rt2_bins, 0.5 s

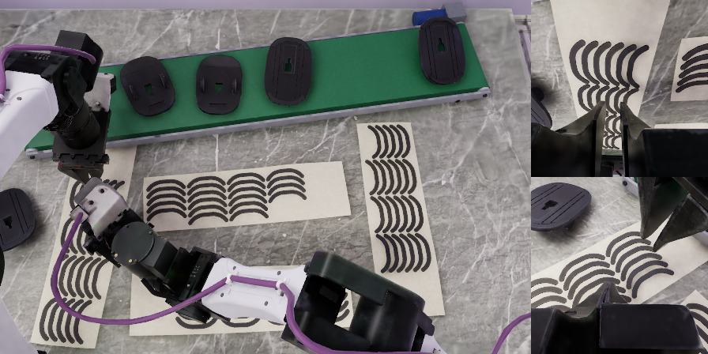R 257 246 68, 56 78 -28, 82 -57 4, 0. L 332 266 75, 5 4 -100, 1 -100 -4, 14. Camera 2 -5 863, 39 -1 -92, 3 -100 2

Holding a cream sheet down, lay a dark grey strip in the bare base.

0 128 128 128 128 128 128 255 131 125 117 126 133 124 212
